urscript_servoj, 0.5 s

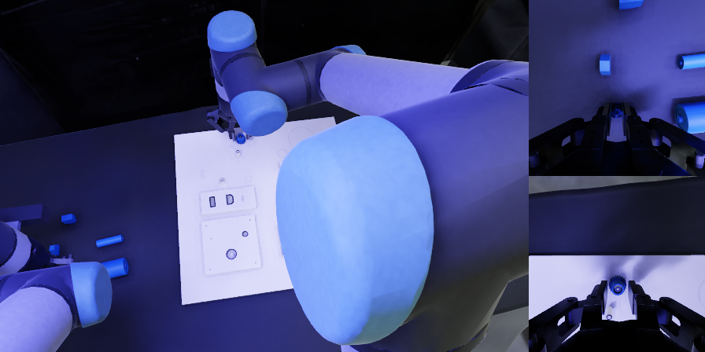R joints -175 -60 100 -130 -90 12, 600 -67 41, 0 0 -100, -12 -99 0, 25. L joints -186 -82 138 -146 -90 1, 387 346 24, 0 0 -100, -12 -99 0, 13. Camera 146 8 748, 43 -12 -90, -26 -97 1
servoj([-3.0611, -1.0404, 1.7437, -2.2719, -1.5737, 0.2030]) # right
rq_move(179) # right
servoj([-3.2470, -1.4364, 2.4120, -2.5421, -1.5661, 0.0220]) # left
rq_move(217) # left

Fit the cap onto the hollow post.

servoj([-3.0874, -1.1023, 1.7527, -2.2184, -1.5744, 0.1771]) # right
rq_move(175) # right
servoj([-3.2845, -1.5277, 2.3598, -2.4006, -1.5961, -0.0209]) # left
rq_move(255) # left
